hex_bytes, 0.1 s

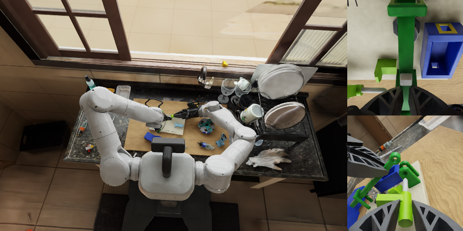R 27 1155 610, -97 26 -2, 14 59 80, 14. L -67 1133 595, 9 87 49, -98 1 17, 12. Camera 1209, 1 88 47, 100 -1 0

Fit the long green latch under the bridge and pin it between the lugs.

800800800800800800FFF808800811800841809FFF
